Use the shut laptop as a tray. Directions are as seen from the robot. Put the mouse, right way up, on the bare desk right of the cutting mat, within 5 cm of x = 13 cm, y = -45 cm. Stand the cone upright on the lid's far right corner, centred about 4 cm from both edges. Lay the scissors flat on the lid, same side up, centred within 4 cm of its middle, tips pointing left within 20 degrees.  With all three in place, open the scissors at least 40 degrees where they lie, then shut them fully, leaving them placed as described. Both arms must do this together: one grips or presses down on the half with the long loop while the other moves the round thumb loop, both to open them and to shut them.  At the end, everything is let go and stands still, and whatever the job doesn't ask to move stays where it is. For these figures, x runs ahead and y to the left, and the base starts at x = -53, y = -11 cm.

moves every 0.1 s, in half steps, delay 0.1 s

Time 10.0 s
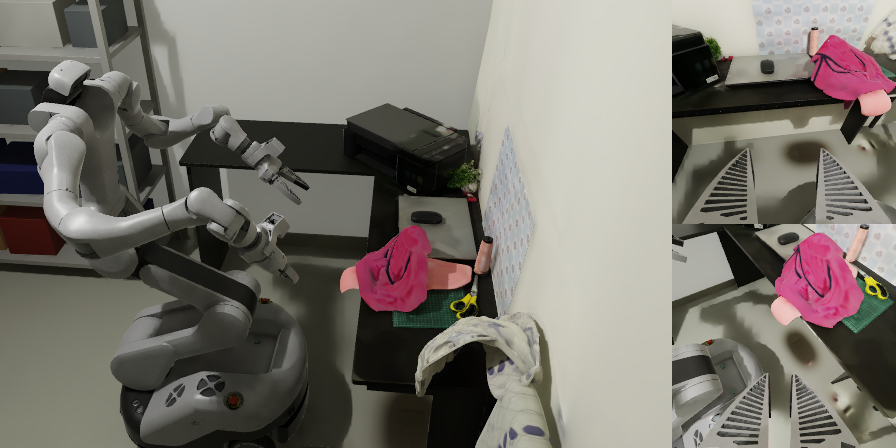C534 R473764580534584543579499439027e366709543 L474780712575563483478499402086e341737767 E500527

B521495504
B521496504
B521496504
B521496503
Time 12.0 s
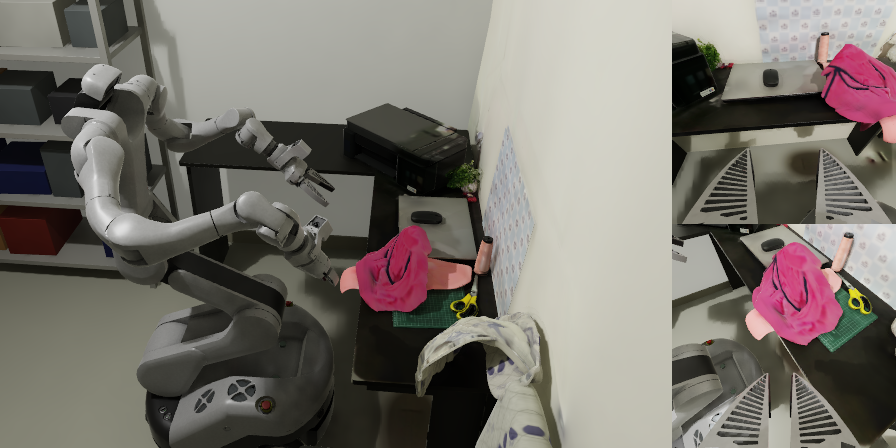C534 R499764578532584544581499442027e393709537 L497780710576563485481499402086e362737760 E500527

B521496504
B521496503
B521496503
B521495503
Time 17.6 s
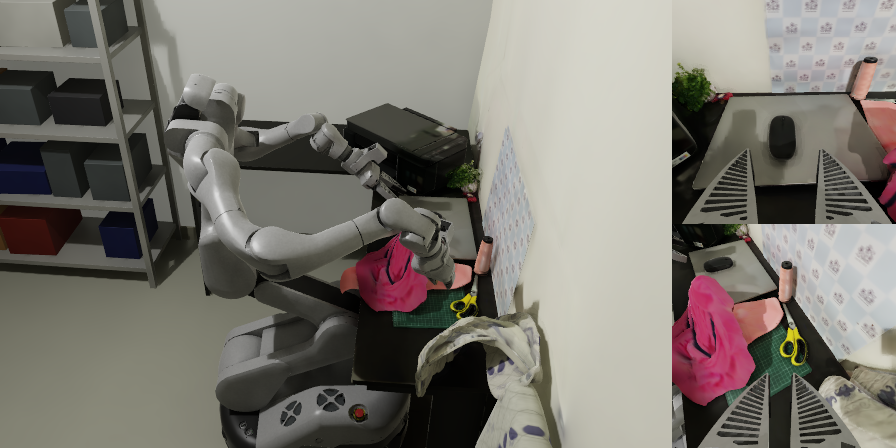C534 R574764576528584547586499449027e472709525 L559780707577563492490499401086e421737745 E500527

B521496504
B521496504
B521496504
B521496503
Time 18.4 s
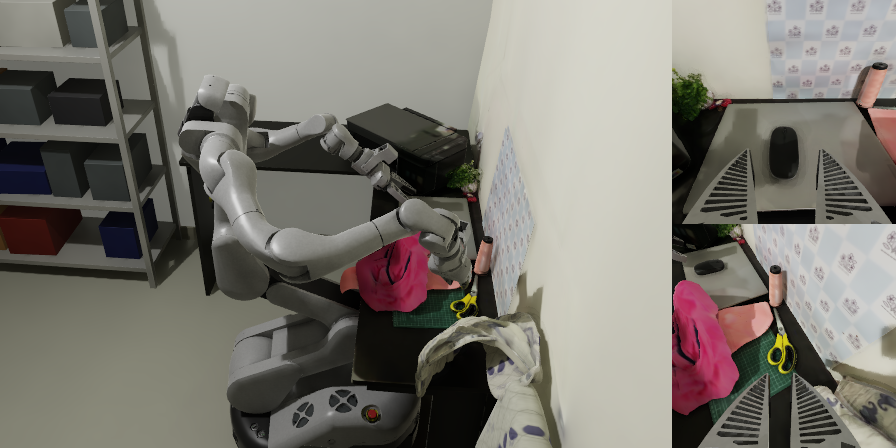C534 R583764576528584547587499450027e482709524 L568780707577563493491499400086e429737744 E500527

hold
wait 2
L506508500
L512516500
L526530501e519480517
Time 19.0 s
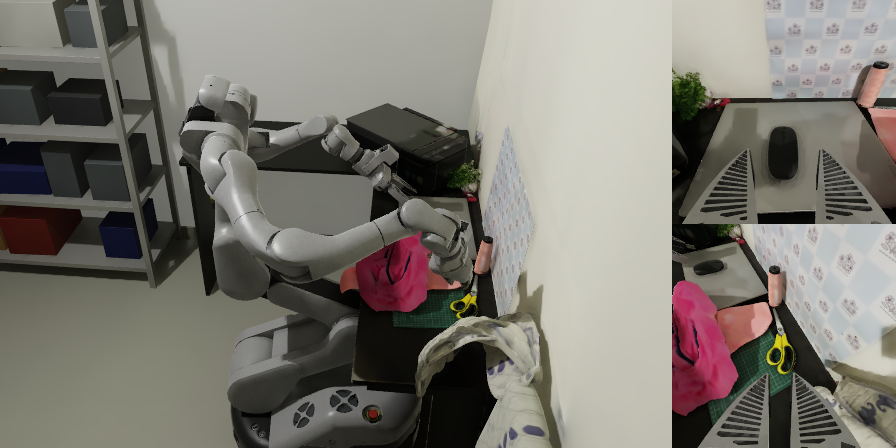C534 R584764576528584547587499450027e482709524 L568782706577564492491499400086e430737744 E500527

L538540501502502500500e529480517
L528520509
L526514507
L528522499
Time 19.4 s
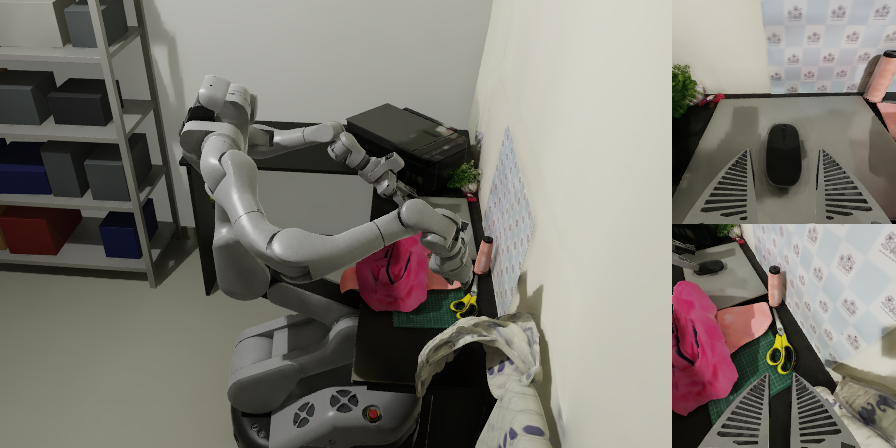C534 R584764576528584547587499450027e482709524 L573789706576564492490500401086e434735745 E500527

L528522501
L522508503
L518506503
L518508501
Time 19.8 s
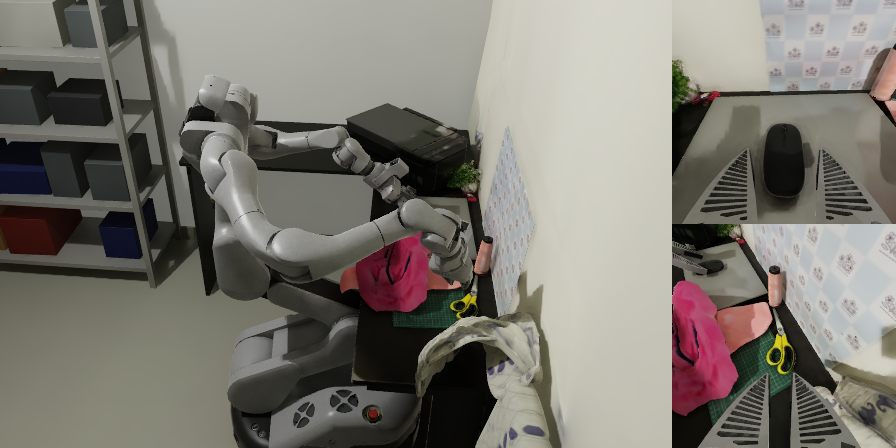C534 R584764576528584547587499450027e482709524 L577794706576564492490500401086e437735745 E500527

L516508501
L516504501
L514504500
L512500500
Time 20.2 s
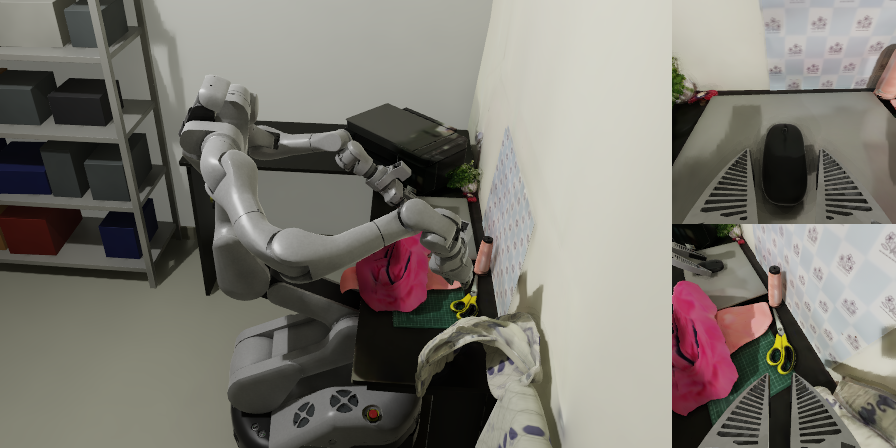C534 R584764576528584547587499450027e482709524 L579796706576564492490500401086e438735744 E500527

L510502500
L512504500
L510502500
L508498500500500500495
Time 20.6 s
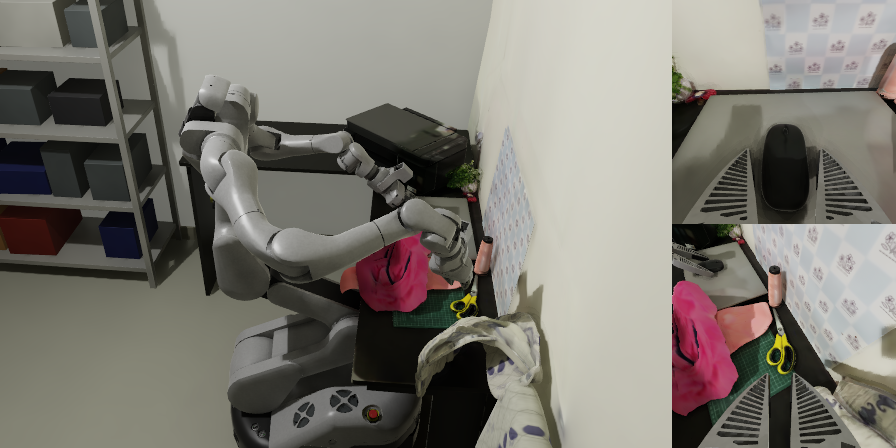C534 R584764576528584547587499450027e482709524 L581798706576564492490500400086e440735744 E500527

L504498500500500500495
L502498498500500500490
L502498498500500500490
L502498500500500500490
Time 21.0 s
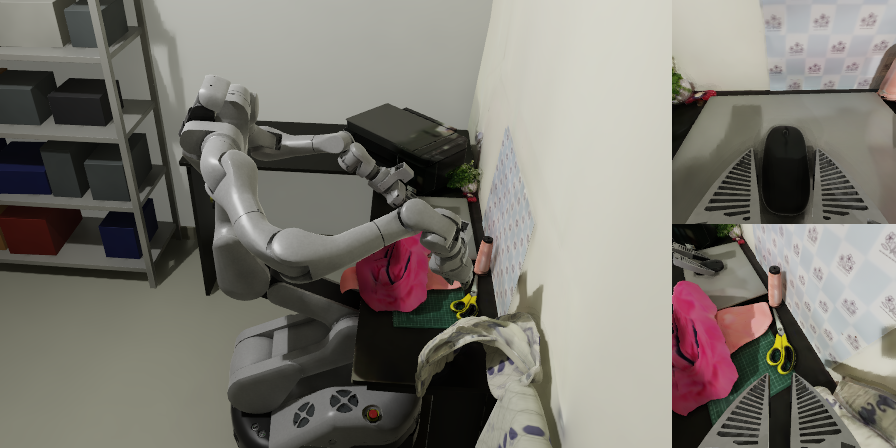C534 R584764576528584547587499450027e482709524 L581797706576564492490500400074e440735744 E500527

L502498500500500500490
L502500500500500500490
L500500500500500500490
L500500500500500500490
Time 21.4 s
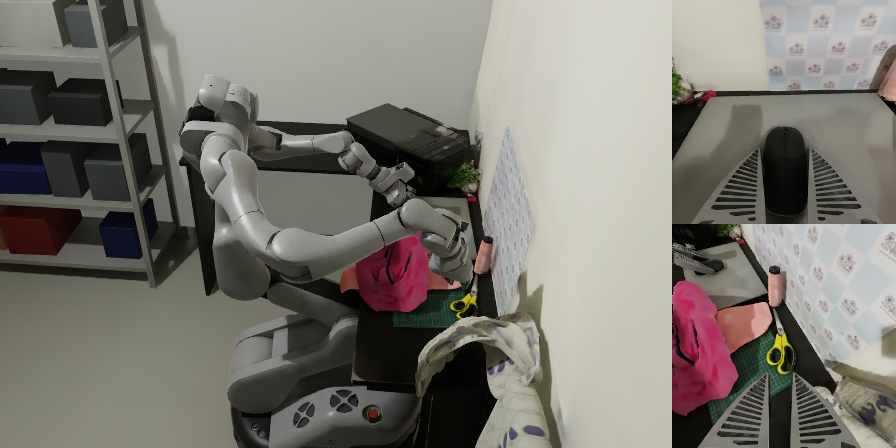C534 R584764576528584547587499450027e482709524 L582797706576564492490500400058e440735744 E500527

L500500500500500500495
L500500500500500500495
L500500500500500500495
L500500500500500500505
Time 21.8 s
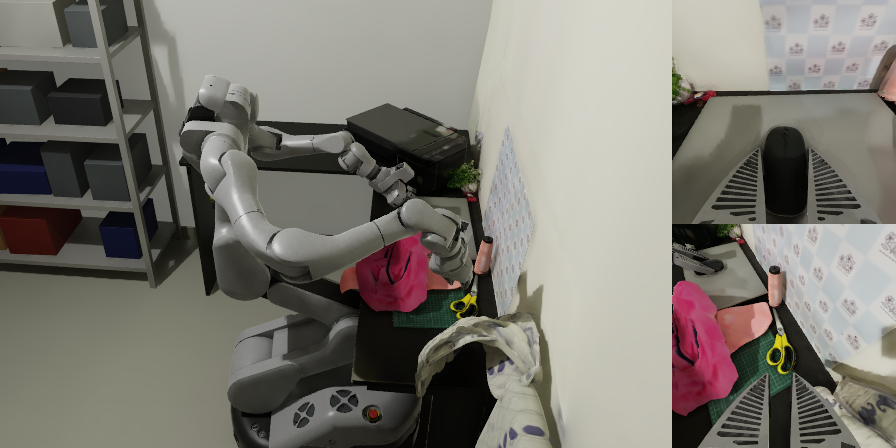C534 R584764576528584547587499450027e482709524 L582797706576564492490500400058e440735744 E500527

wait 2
L500494500
L498490498
L496474492500508500500
L496460488498514498500
L493444482500524498500
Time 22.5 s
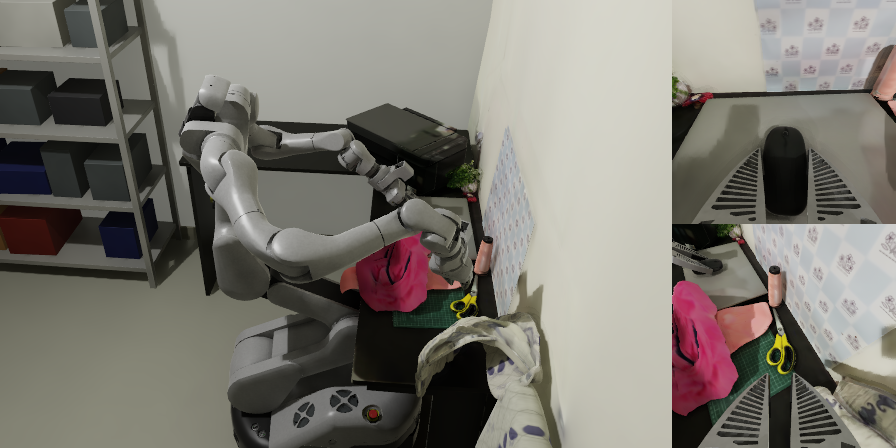C534 R584764576528584547587499450027e482709524 L581794704576564489487499401058e440733745 E500527

L487438470500530500500
L481428459502536500500
L480418449502538498500
L476412443502538498500
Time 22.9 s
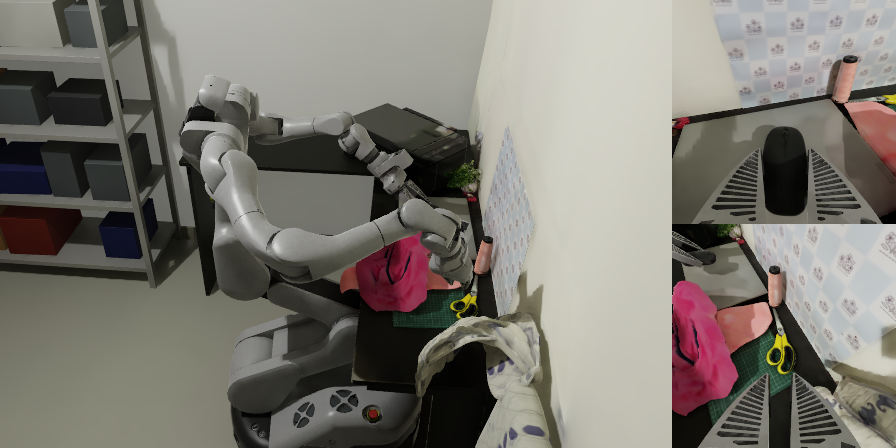C534 R584764576528584547587499450027e482709524 L577782696571564472464499407058e442723752 E500527

L474410435502538498500
L474414429502536498500
L473422423502534498500
L481438427500528498500
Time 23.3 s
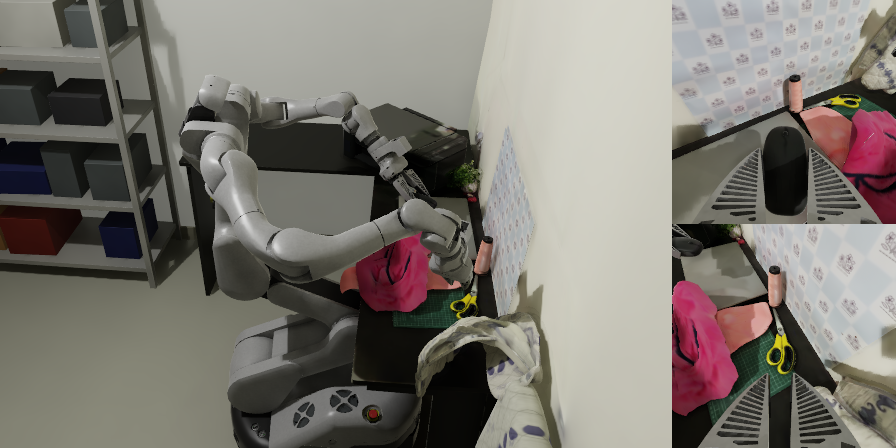C534 R584764576528584547587499450027e482709524 L571766681561565454441499420058e446711757 E500527

L486454433500520498500
L486462435500516498500
L492472456498512498500e520478501
L492476454498510498500e522480501
